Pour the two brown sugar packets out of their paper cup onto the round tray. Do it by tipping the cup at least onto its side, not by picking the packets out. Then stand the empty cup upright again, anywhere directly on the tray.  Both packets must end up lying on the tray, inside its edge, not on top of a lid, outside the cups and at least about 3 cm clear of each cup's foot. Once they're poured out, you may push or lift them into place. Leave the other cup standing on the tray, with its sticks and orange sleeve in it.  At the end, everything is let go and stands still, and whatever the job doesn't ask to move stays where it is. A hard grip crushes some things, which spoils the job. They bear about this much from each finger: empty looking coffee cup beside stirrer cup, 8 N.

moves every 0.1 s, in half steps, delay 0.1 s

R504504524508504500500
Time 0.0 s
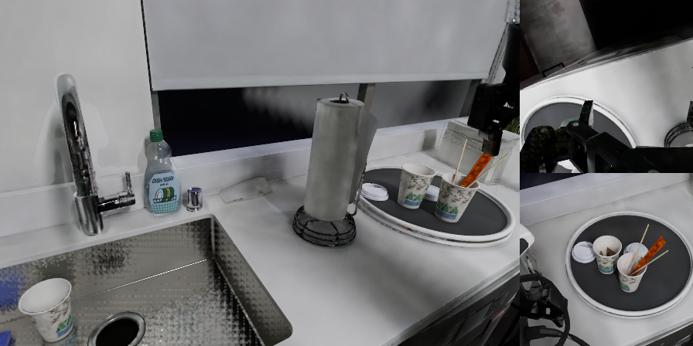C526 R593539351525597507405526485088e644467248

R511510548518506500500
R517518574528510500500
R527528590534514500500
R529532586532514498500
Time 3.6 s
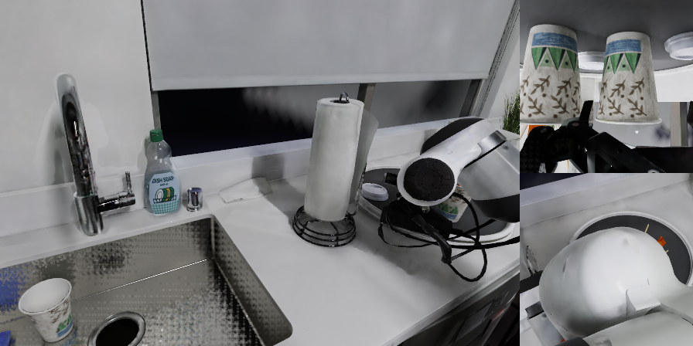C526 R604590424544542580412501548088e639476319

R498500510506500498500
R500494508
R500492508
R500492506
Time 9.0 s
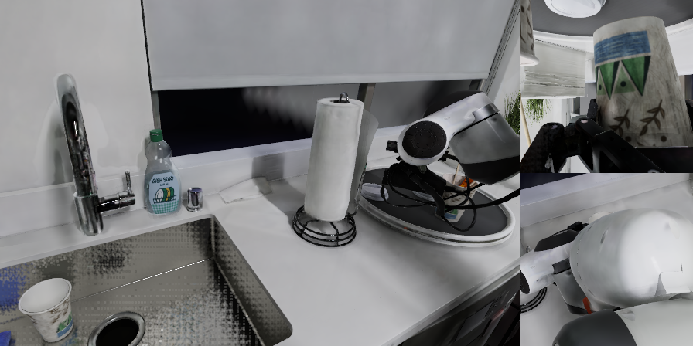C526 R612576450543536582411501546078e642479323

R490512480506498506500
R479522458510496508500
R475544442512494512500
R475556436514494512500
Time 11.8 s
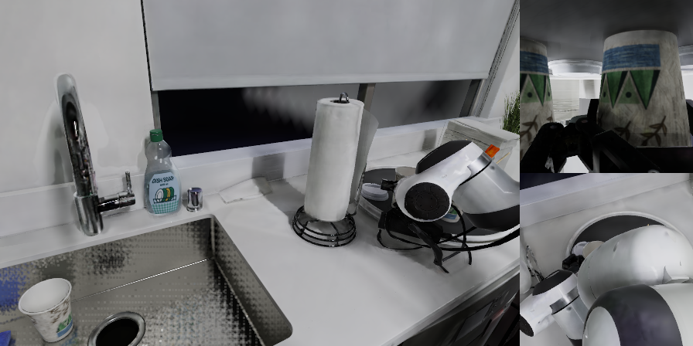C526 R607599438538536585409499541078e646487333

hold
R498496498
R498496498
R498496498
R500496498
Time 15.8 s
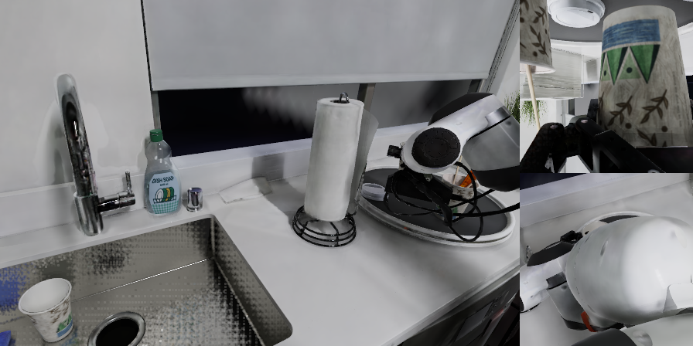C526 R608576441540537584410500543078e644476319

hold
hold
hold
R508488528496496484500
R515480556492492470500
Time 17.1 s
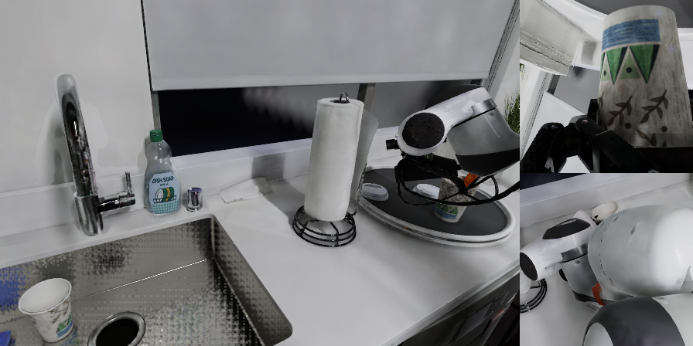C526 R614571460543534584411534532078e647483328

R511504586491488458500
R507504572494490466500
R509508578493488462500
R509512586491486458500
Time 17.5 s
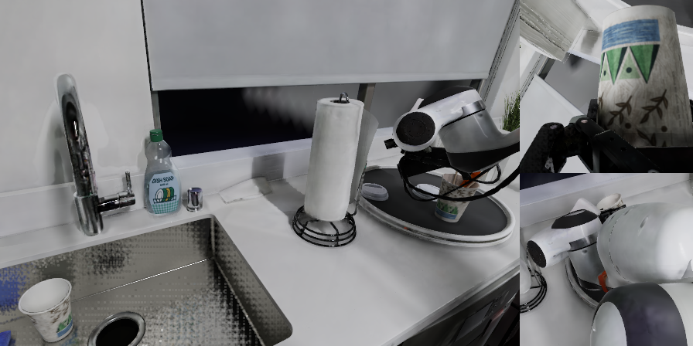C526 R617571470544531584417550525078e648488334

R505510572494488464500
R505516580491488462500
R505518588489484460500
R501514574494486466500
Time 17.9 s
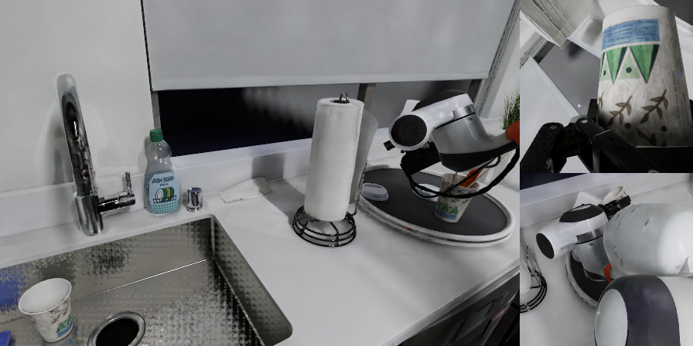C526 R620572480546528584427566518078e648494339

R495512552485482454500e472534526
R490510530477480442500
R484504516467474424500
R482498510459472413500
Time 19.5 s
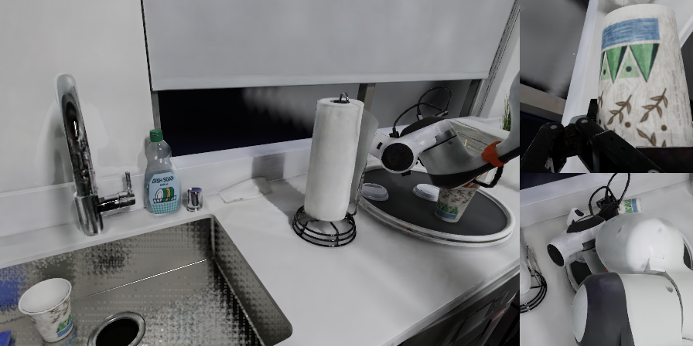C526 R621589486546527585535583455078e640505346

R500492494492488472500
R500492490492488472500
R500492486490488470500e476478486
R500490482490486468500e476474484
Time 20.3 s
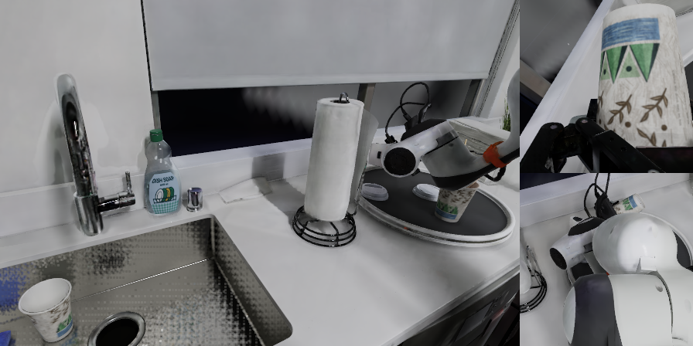C526 R623590486546525585561561449078e637504346

R504488472477484452500
R502488472477484452500
R500490476475482448500
R500490478473482446500
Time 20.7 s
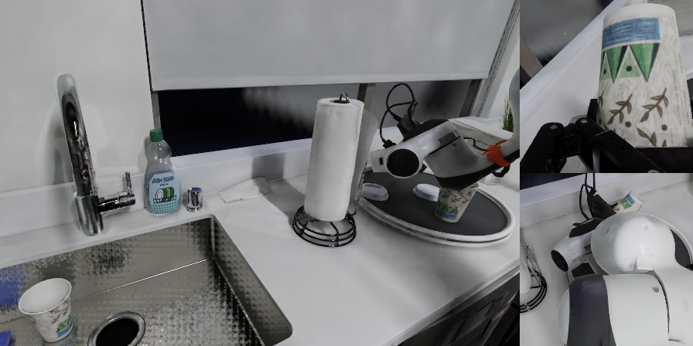C526 R624590485545525586577538448078e636502345

R498456480481486460500
R498424480490492476500
R498394478502500504500
R498380476512506526500
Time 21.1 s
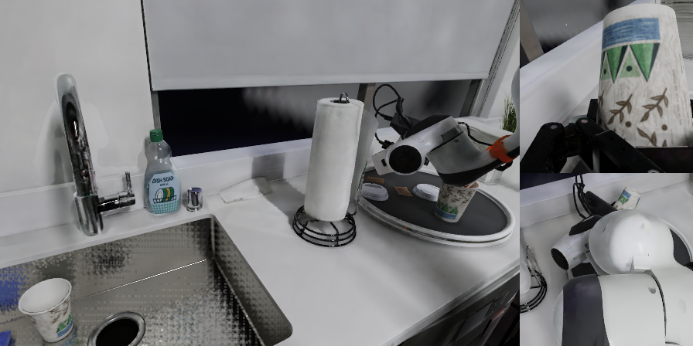C526 R624585485545524586585519450078e636500343

R500412474533516566500
R502450472549526599500
R504488470560532623500
R506508472562534631500
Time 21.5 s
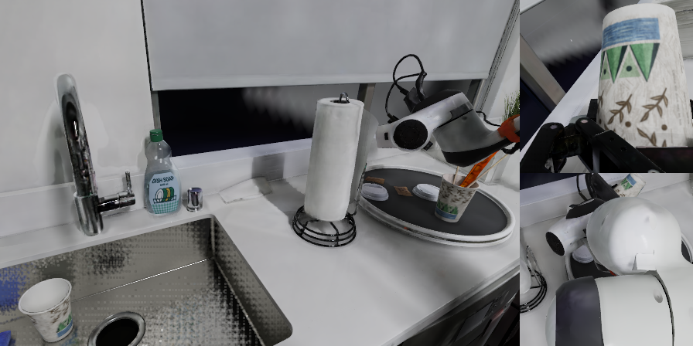C526 R623570485545523586570552450078e636494339

R506510476547526599500
R504506480551528601500e506488490
R500502482560530611500e504490492
R498502482568534627500
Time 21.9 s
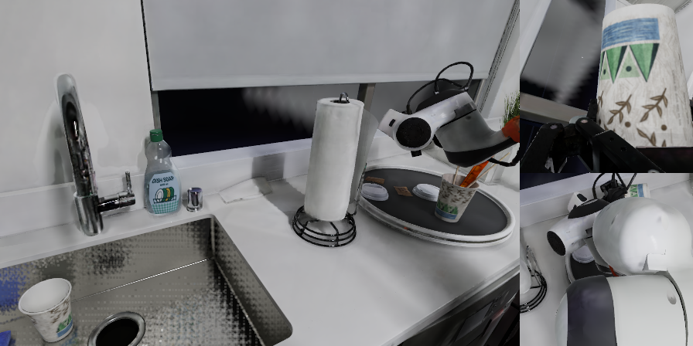C526 R624571484545525586522590463078e639493338

R498502482570536631500
R500500484553528599500
R502500486555528601500
R502500488562532611500
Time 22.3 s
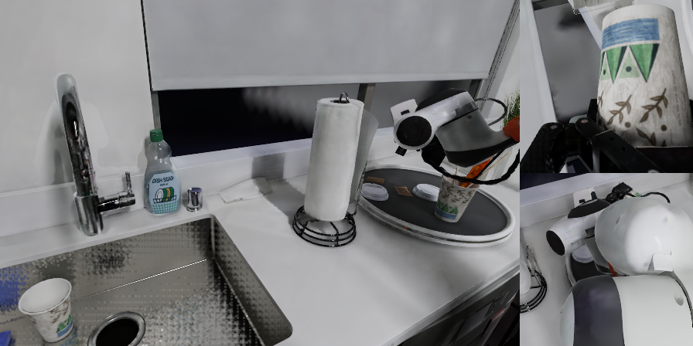C526 R624571483544526586462592492078e640493338

R502502488549524585500
R500504490533514552500
R500504490518506524500
R498502490512504510500
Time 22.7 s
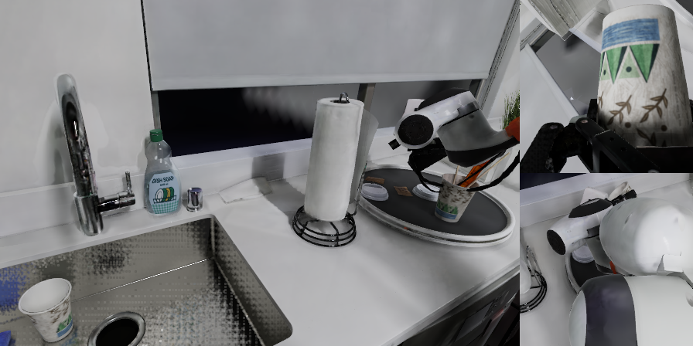C526 R624571483544527586429569515078e642493338

R498502490508502504500
R498502490506500502500
R500502490
R502502492
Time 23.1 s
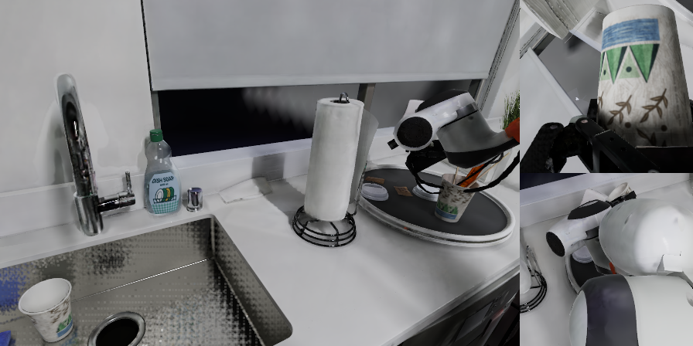C526 R624571483544525586427566518078e642493338

R502498494
R502496496
R500494498
R500494498
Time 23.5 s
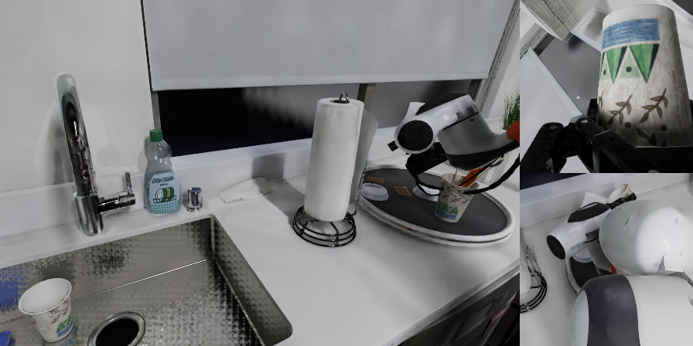C526 R624572482544525586427566518078e642493338

R500494498
R500494498
hold
hold
hold
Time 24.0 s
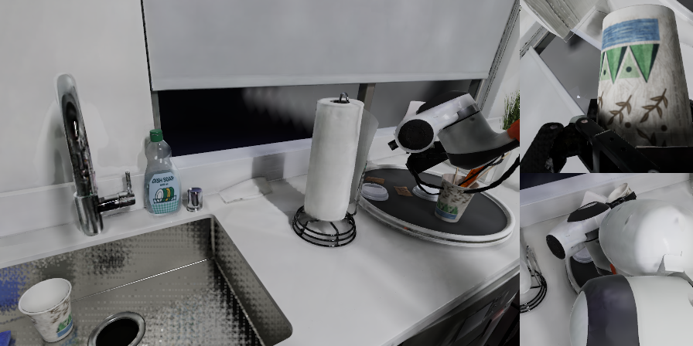C526 R624571482544524586427566518078e642493338

hold
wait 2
R490502480502502508500
R475502460504502518500
R463504435508504528500
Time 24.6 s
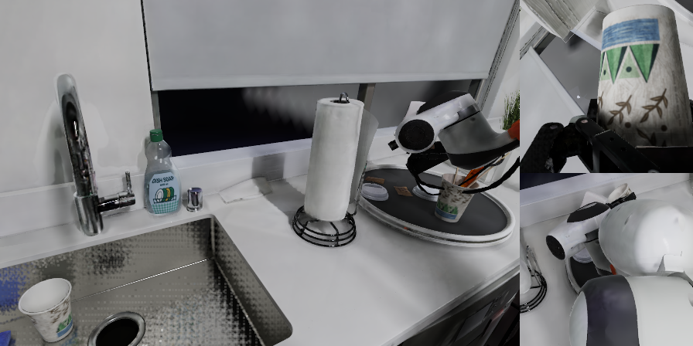C526 R623572481544525587426565518078e642492337

R457502417508506534500
R467500420508506530500
R471502414508508532500
R475504410508510534500
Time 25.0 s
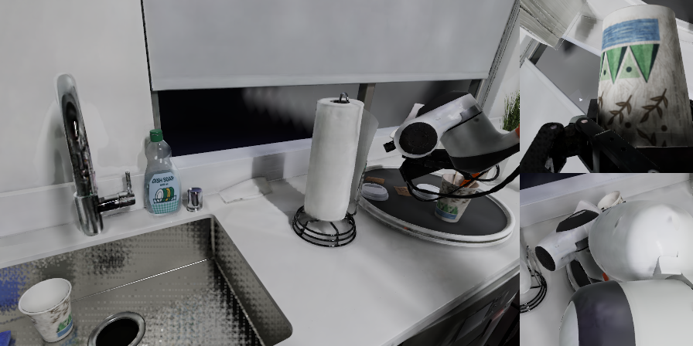C526 R616573472540527588418553521078e641487333

R479504418506510532500
R479506414506510532500
R479508412508510534500
R483508422508508532500
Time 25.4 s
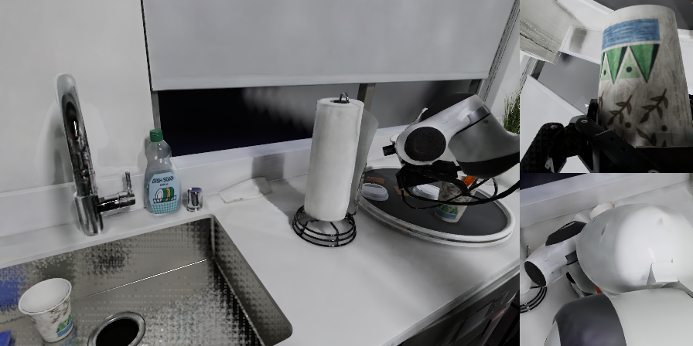C526 R611574460537530588411538525078e640482327

R483514418508508532500
R483516416510510534500
R485514426508508532500
R485524430510508534500
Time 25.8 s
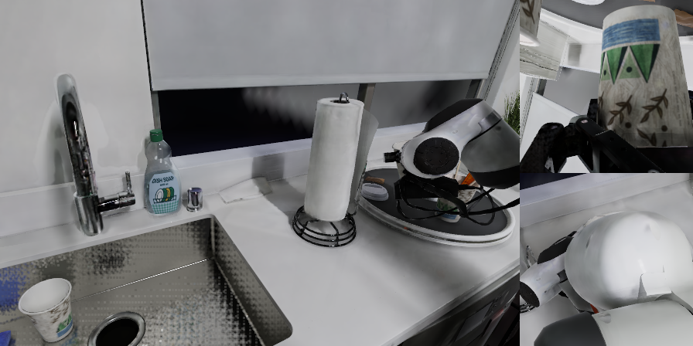C526 R608578448534533588407523528078e639478322

R485534432510508536500
R487532446510506532500
R487536462510504528500
R490538480512504526500
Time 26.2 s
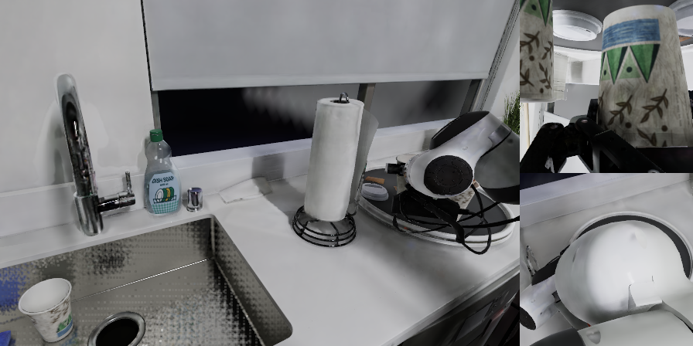C526 R607585437532535588405507532078e638476319

R490534494510504520500
R488534506506502514500
R486530512504500508500
R484526518504500506500
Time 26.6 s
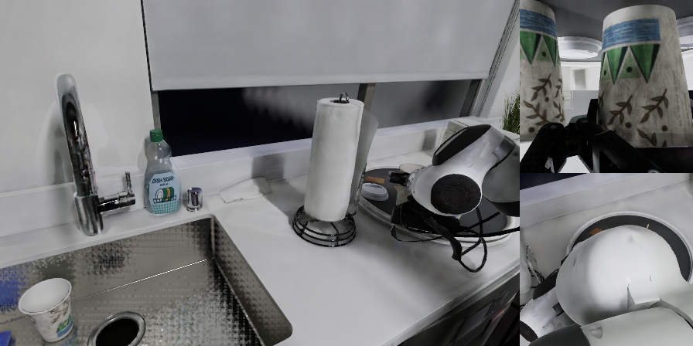C526 R607590434531535589406498533078e638476320

R486524518
R484522518
R484518518502500504510
R484516520502500504510
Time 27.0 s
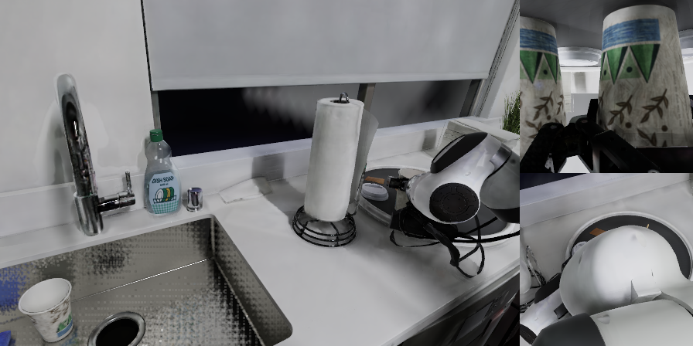C526 R607594433531534589406498534078e639478323

R482516512502500504509
R482518504
R478514488e506512516
R474510472e502504506
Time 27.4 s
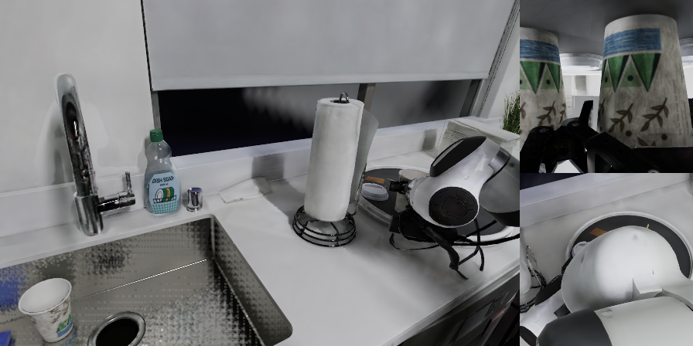C526 R607596432531535588406498534088e639479324

R465494452498498504500
R465478438494496504500
R475470450496498504500
R477444440492498504500
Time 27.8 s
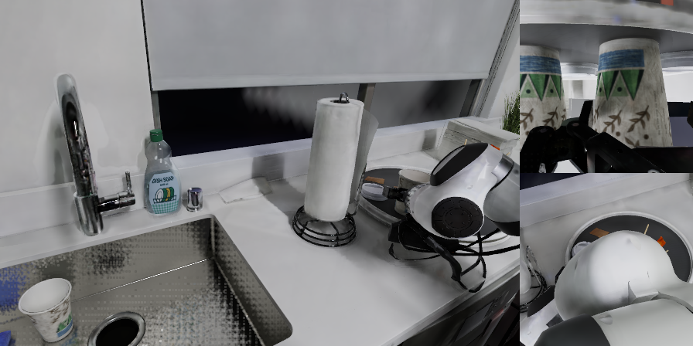C526 R603597425529536589405498532088e639477321

R477426428488498504500
R477400424484496502500
R481376426484494500500
R489362442486492498500
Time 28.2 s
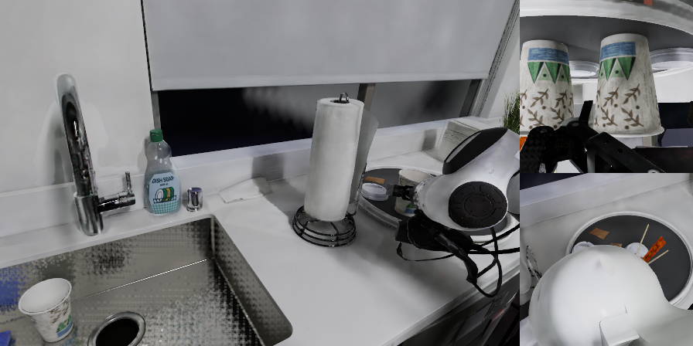C526 R600590415527543586405498531088e635470308

R495356458490492498500
R496388476494494500500
R492424488
R488458496
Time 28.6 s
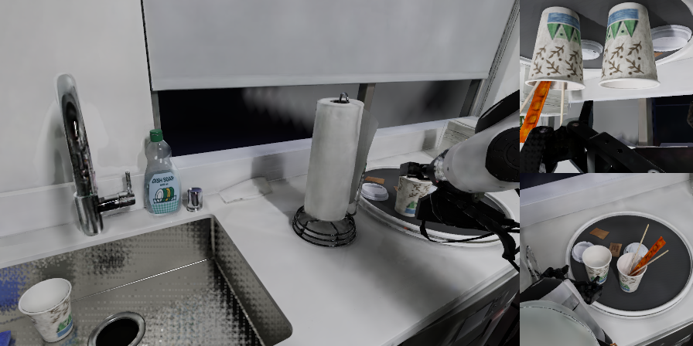C526 R601575408525548584404501528088e628464284

R484478504
R482486508
R478486512
R478484514
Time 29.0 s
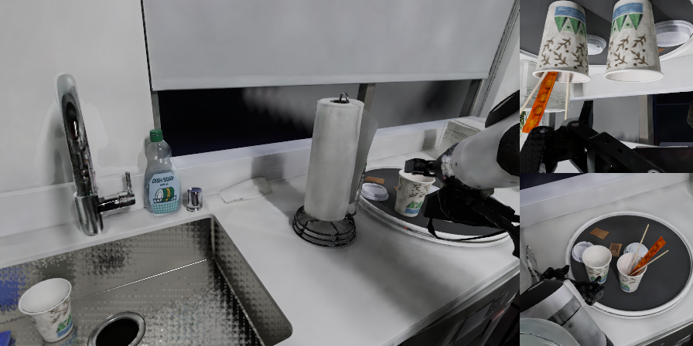C526 R602573407525548584404502528088e626464279

R482484514
R488490510
R494496504
hold
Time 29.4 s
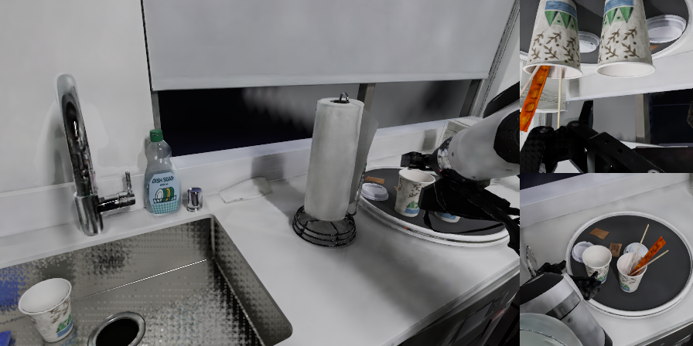C526 R600570408524549584404500527088e626464279

R498504498
R500504498
R500504498
R500504498
R500504498
R500504498
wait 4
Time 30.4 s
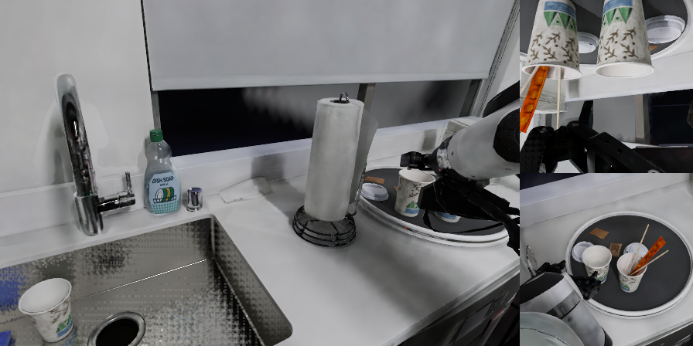C526 R599571408523549584404500527088e626464279

hold
hold
hold
hold
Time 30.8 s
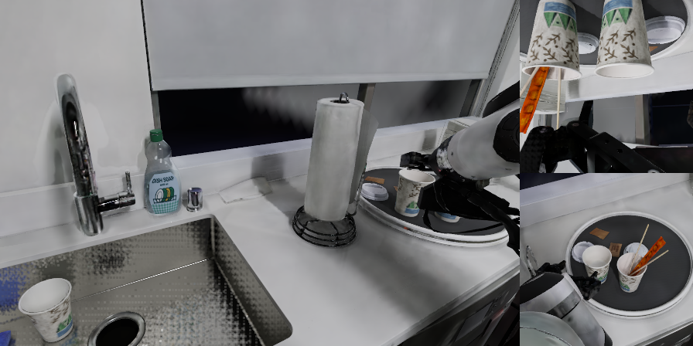C526 R599571408523549584404500527088e626464279

done
